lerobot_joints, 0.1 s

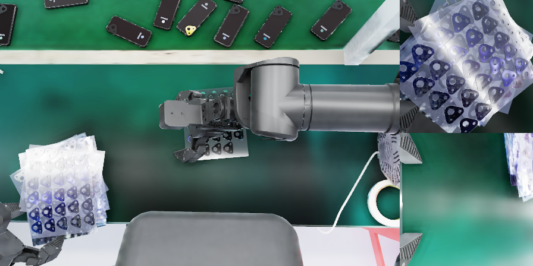R joints -68 -35 93 -119 -55 51 12, 301 78 -3, -5 52 -85, 100 8 -1, 103. L joints 101 26 55 -151 23 26 -31, 89 363 23, 31 -22 -93, -59 -81 0, 101. Camera 146 -10 861, 17 3 -98, 1 -100 -3
{"right_j1.pos": -67.9, "right_j2.pos": -35.1, "right_j3.pos": 93.1, "right_j4.pos": -119.0, "right_j5.pos": -54.8, "right_j6.pos": 50.7, "right_j7.pos": 12.4, "right_grip.pos": 96, "left_j1.pos": 101.5, "left_j2.pos": 26.0, "left_j3.pos": 54.8, "left_j4.pos": -151.1, "left_j5.pos": 23.3, "left_j6.pos": 26.5, "left_j7.pos": -31.1, "left_grip.pos": 94}

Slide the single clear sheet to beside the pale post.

{"right_j1.pos": -69.8, "right_j2.pos": -38.4, "right_j3.pos": 95.5, "right_j4.pos": -120.6, "right_j5.pos": -51.2, "right_j6.pos": 48.2, "right_j7.pos": 16.8, "right_grip.pos": 95, "left_j1.pos": 101.5, "left_j2.pos": 26.0, "left_j3.pos": 54.8, "left_j4.pos": -151.1, "left_j5.pos": 23.3, "left_j6.pos": 26.5, "left_j7.pos": -31.1, "left_grip.pos": 93}
